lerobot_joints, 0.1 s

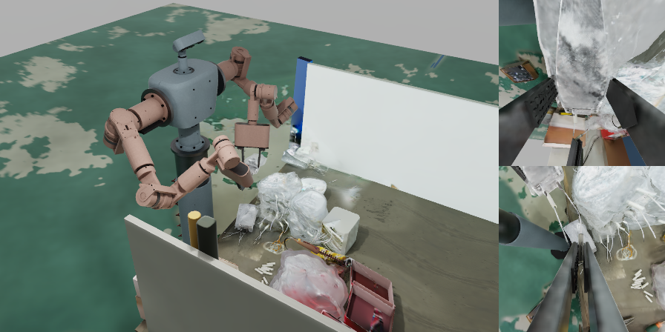R joints -31 68 57 -94 80 112 -27, 404 -160 241, -7 46 -88, 99 -8 -12, 5. L joints 17 101 126 92 -57 -127 -13, 328 19 212, 14 -28 -95, 89 45 0, 60. Camera 1207 -1304 1294, -46 69 -56, 83 56 0
{"right_j1.pos": -30.5, "right_j2.pos": 68.0, "right_j3.pos": 57.3, "right_j4.pos": -93.7, "right_j5.pos": 80.0, "right_j6.pos": 111.6, "right_j7.pos": -27.1, "right_grip.pos": 6, "left_j1.pos": 17.1, "left_j2.pos": 100.6, "left_j3.pos": 126.1, "left_j4.pos": 91.8, "left_j5.pos": -57.1, "left_j6.pos": -126.9, "left_j7.pos": -12.5, "left_grip.pos": 73}

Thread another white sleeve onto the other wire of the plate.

{"right_j1.pos": -30.4, "right_j2.pos": 69.1, "right_j3.pos": 56.8, "right_j4.pos": -93.5, "right_j5.pos": 79.2, "right_j6.pos": 111.3, "right_j7.pos": -26.4, "right_grip.pos": 1, "left_j1.pos": 17.1, "left_j2.pos": 100.6, "left_j3.pos": 125.8, "left_j4.pos": 92.0, "left_j5.pos": -57.2, "left_j6.pos": -126.8, "left_j7.pos": -12.7, "left_grip.pos": 25}
